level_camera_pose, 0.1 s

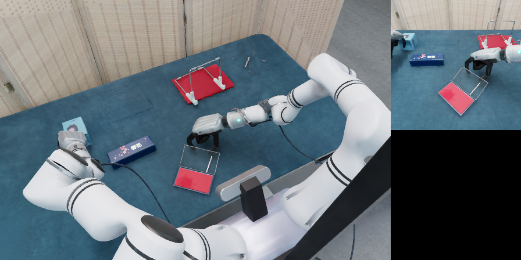R 29 906 599, -18 71 -68, -97 0 25, 47, tips -18 91 120, -35 133 137, -34 87 88, -48 86 75, -63 84 62. L -394 902 563, 3 100 -9, -31 9 95, 99, tips 13 75 133, 27 164 136, 35 91 91, 42 91 65, 60 93 55. Camera 940, 0 80 60, 100 -1 0
R507727400482571432403500525047t500500500i500500500m500500500r500500500l500500500 L402726391503600491469509595099t500500500i500500500m500500500r500500500l500500500

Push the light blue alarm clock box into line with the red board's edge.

R506725396482571432403500526047 L402724390503600492469509595104i500499500
